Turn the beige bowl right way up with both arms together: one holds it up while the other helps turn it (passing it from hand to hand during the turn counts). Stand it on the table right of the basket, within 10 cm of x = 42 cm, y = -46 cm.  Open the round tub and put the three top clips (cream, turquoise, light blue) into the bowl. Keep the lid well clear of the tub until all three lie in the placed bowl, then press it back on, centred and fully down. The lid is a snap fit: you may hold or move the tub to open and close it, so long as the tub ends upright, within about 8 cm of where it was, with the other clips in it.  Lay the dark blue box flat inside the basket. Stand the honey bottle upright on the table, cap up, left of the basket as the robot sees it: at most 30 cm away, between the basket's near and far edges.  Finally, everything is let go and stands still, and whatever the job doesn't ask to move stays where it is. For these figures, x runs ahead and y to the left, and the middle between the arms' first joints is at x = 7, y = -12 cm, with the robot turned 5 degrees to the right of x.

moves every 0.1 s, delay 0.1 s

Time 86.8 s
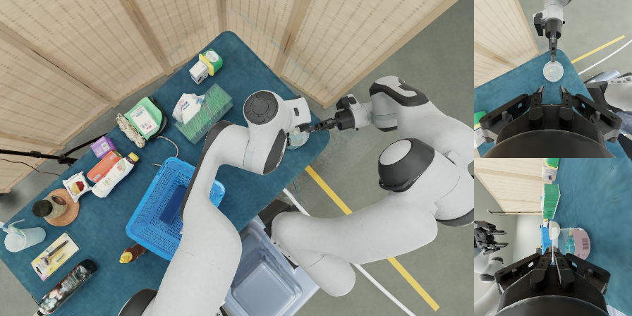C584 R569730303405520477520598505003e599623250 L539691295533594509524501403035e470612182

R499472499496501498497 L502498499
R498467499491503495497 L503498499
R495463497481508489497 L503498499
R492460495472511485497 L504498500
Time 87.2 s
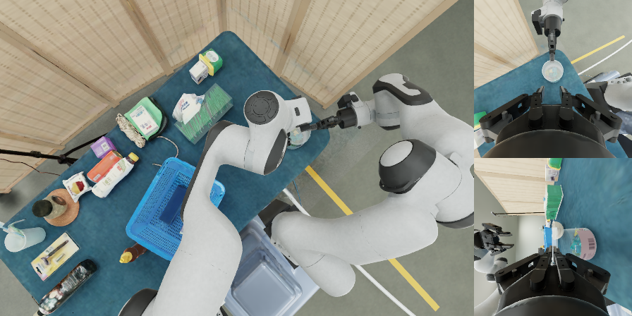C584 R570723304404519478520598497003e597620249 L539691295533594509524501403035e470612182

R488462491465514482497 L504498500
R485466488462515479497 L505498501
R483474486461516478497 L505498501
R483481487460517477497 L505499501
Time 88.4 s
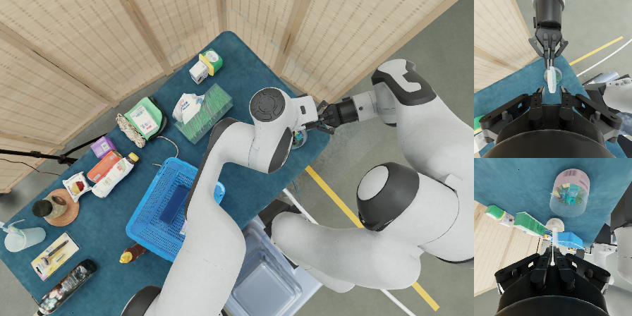C584 R560707303412543480530517406003e576599237 L543689296534594508523501403035e471614183

R498500488488506488497 L507521503
R501502488494503491497 L508525504
R503503488497502493497 L509526506
R503503489498501493497 L509526507
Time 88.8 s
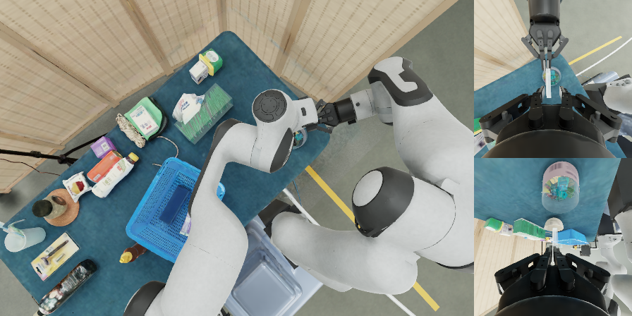C584 R558706303413545479524503403003e573598236 L544694295534594507522499402035e472615184

R503503489499500493497 L509525507
R502502490499500493497 L508523507
R501501490499499494497 L505515507
R500499492500499496497 L502508506
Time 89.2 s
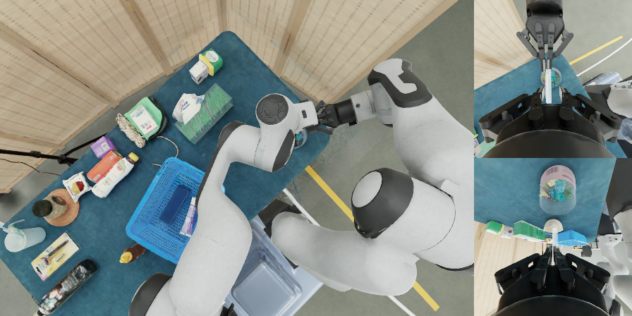C584 R559707301415548480523500403003e572597235 L547703296535594506522498403035e474619186

R500499495 L500502506
R501500497 L499500506502498502500
R501501499 L499499505502498502465
R501502501 L499501504501498502465
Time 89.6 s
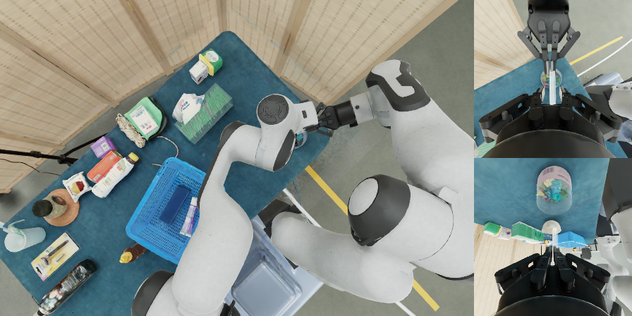C584 R559706300416550479524500403003e570596233 L548703296535594506523498403034e474620187

R501502502 L498502504501499502466
R501502502 L498502503501499502482
R501502503 L499502502
R500501502 L498501501
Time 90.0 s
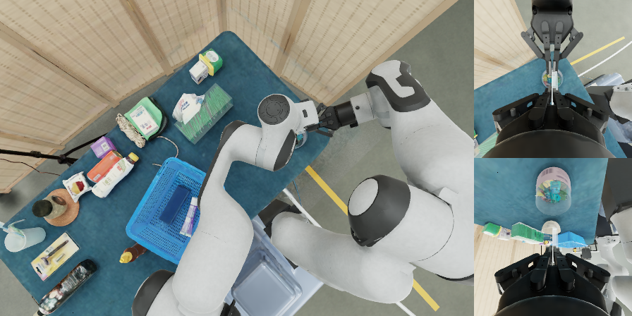C584 R559706299416550479524500403003e570595233 L548703297534594507524499403003e474620187

R500501502 L498501501
R500501502 L498501501
R500501502 L498501501
R500501502 L498501501
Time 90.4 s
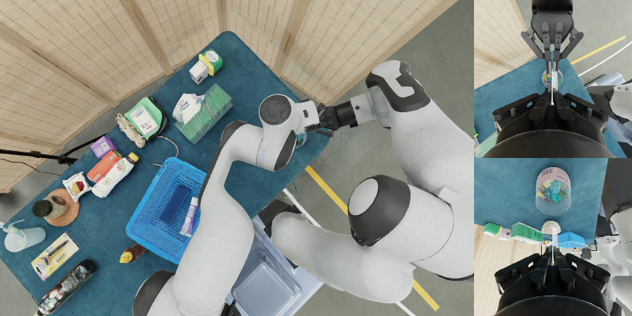C584 R559706299416550479524500403003e571596233 L548703297533594508524499403003e475620187

R500501502 L499501501
R500500502
R500499502
R500499502 L499499501
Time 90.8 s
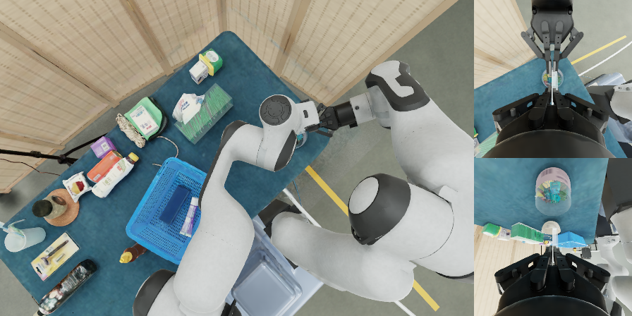C584 R559707299416550479524499403003e571596233 L548703297533594508524500403003e475620187

R500499502 L499499501
hold
hold
hold
L499499499
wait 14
